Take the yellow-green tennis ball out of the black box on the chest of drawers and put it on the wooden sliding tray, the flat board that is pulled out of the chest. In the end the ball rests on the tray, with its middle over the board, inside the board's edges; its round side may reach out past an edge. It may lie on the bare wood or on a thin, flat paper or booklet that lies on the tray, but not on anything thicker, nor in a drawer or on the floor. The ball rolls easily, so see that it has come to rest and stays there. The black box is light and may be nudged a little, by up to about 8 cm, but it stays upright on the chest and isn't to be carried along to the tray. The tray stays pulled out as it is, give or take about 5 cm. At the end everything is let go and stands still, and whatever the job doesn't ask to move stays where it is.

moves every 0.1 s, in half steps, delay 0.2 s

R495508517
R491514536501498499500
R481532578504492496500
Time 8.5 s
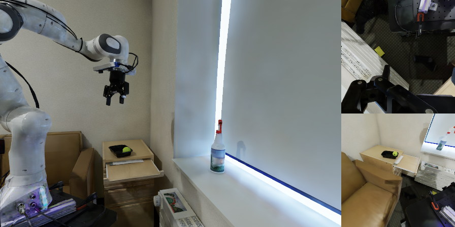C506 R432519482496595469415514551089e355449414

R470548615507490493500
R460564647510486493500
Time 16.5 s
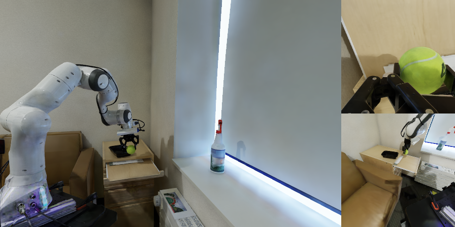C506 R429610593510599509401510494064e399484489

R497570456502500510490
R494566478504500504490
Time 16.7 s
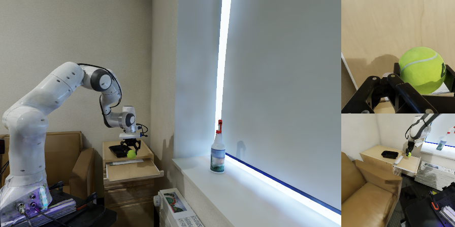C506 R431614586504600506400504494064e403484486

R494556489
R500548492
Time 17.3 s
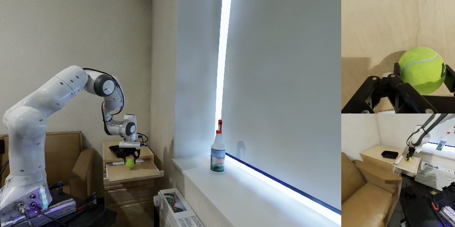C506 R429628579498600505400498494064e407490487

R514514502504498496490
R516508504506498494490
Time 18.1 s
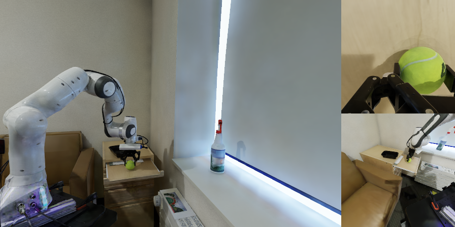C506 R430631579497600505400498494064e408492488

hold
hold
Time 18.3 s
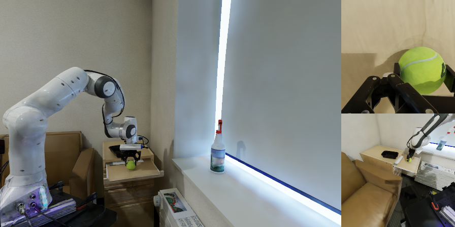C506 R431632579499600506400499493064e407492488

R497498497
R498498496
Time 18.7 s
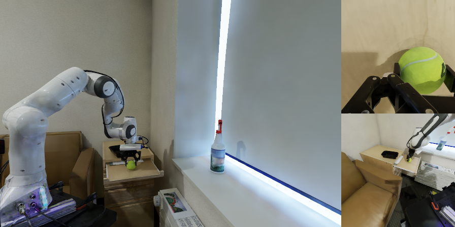C506 R431632580500600507400500493064e407492489

R498498496
R498498496
R498498496
R498498496500502500525
R498498496500500500525
R498498496500500500525
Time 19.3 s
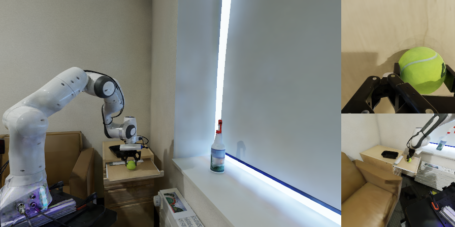C506 R431632580500600507400500493064e407492489

R498498496500500500518
R501496499500500500508
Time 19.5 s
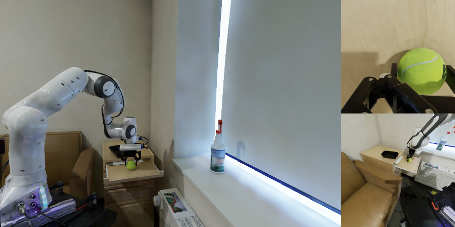C506 R431632580500600507400500493071e407492489

R501494499
R501496499
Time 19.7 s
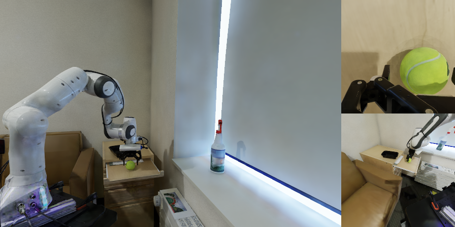C506 R431632579500600507400500493089e407492489

hold
hold
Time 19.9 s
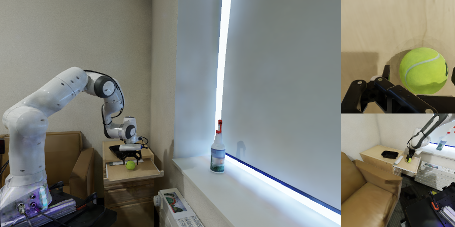C506 R431632579500600507400500493089e407492489

hold
hold
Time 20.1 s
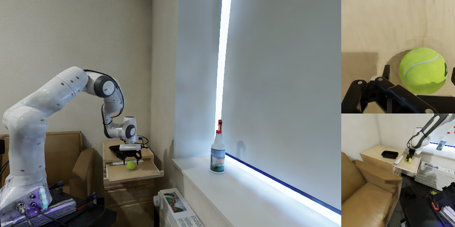C506 R431632579500600507400500493088e406491488

hold
R501462499
R501424496
R500380492
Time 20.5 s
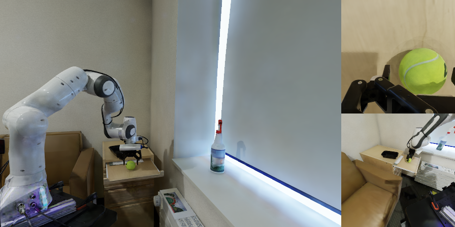C506 R431631579500600507400500493088e406491488

R494352483
R490384479
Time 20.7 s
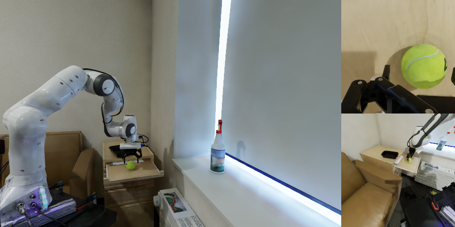C506 R432627580501600508400501493088e406489487

R488428478496498504500
R485472481494498506500
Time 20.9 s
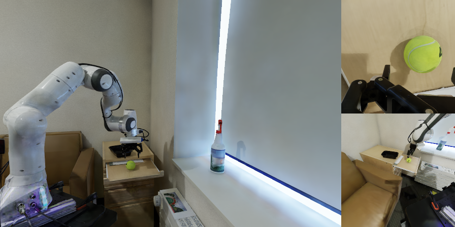C506 R433619580501600509400502494088e405484484

R485500486496496507500
R488508492496496507500
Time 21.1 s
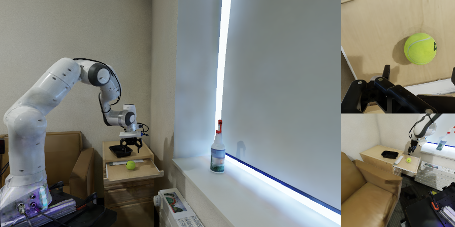C506 R433610579502600509400503495088e403479481

R491504497497496506500
R493502502499496504500
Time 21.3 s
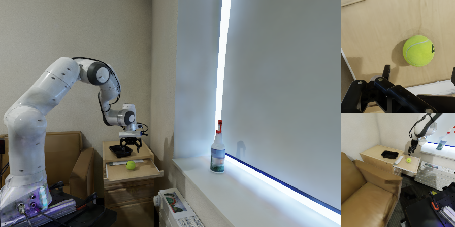C506 R432610578502600508400502495088e402477480

R496500504
R500500506
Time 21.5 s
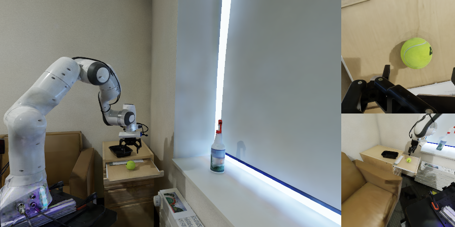C506 R432610577501600507400501494088e403477480

R500500506
R503500506
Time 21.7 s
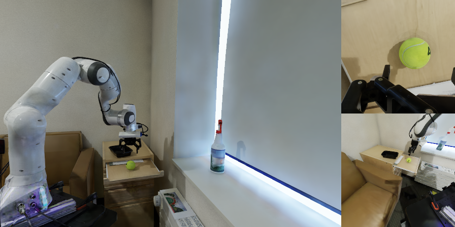C506 R431610577500600507400500493088e403477480

R503500506
R503502506
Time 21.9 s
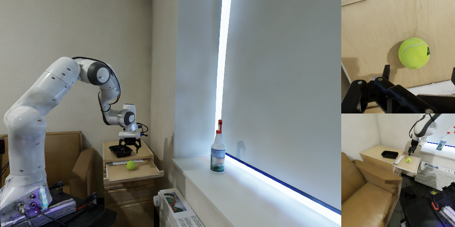C506 R431610577500600507400500493088e403477480

R502502504
R502504504
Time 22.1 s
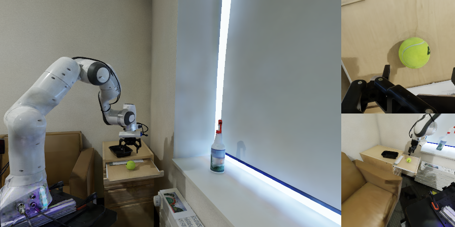C506 R431610577500600507400500493088e403477480

R500504503
R500504503
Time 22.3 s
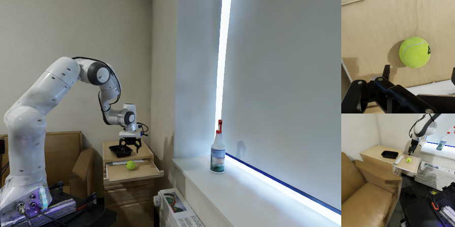C506 R431610577500600507400500493088e403477480

hold
hold
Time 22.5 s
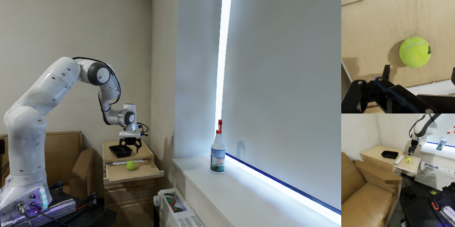C506 R431610578500600507400500493088e403478480

hold
hold
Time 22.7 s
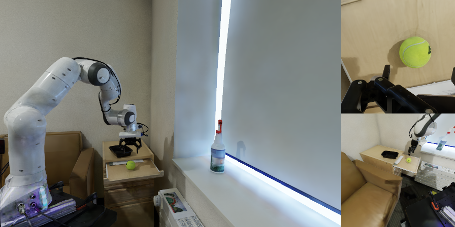C506 R431610578500600507400500493088e403478480

hold
hold
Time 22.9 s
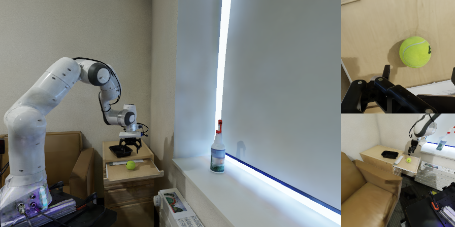C506 R431610578499600507400500493088e403478480

hold
hold
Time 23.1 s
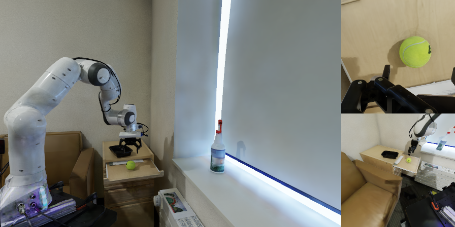C506 R431610578499600507400500493088e403478480

hold
hold
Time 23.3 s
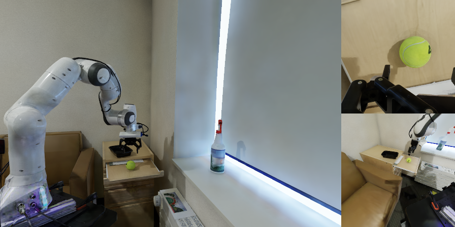C506 R431610578499600507400500493088e403478480

hold
hold
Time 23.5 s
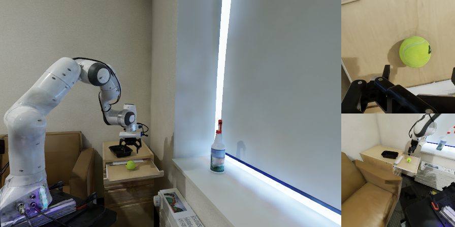C506 R431610578499600507400500493088e403478480

hold
hold
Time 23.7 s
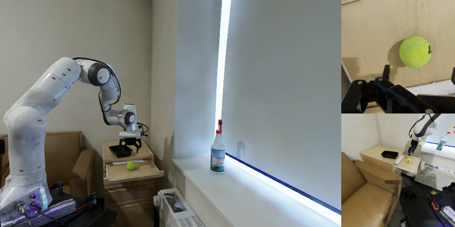C506 R431610578499600507400500493088e403478480

hold
hold
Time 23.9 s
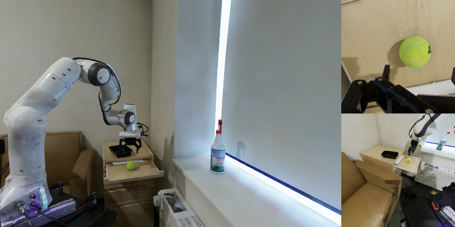C506 R431610578499600507400500493088e403478480

done
